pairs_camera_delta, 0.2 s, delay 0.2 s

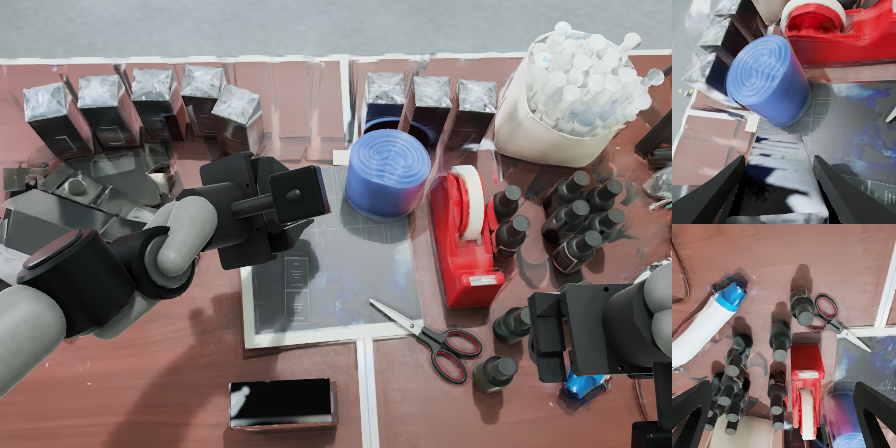R 217 106 531, -4 35 94, -100 2 -5, 89. L -40 -24 638, 62 -16 77, 22 97 1, 43. Camera 745, 4 -36 -93

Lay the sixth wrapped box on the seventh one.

L: position x=-17 y=+51 z=-33 rotation rx=-3.7 ry=+18.4 rz=-0.5 grip=-43
